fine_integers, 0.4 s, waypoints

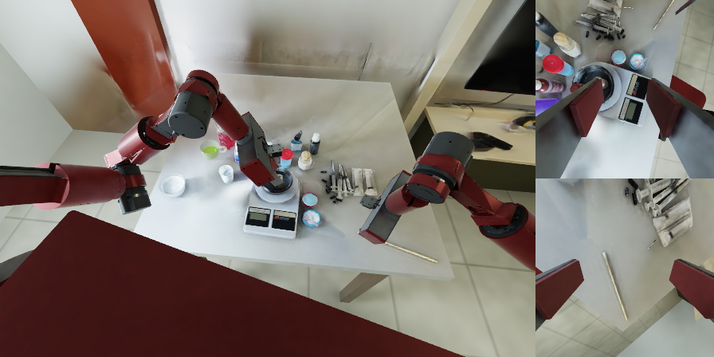R 482 -141 107, 34 0 -94, 90 -28 33, 92. L 466 134 187, 16 -44 -89, -87 -48 8, 45. Base. Head 20 54. Camera 93 23 711, 55 19 -81, 34 -94 1
48176,-14145,10703,23266,17348,4100,9177,46574,13373,18697,24128,-13926,5305,4467,0,0,0,3405,9493

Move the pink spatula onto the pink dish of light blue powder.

48184,-14123,10718,23252,17353,4119,9161,44332,12498,20494,19828,-18724,5241,4446,-7,3,7,3405,9490
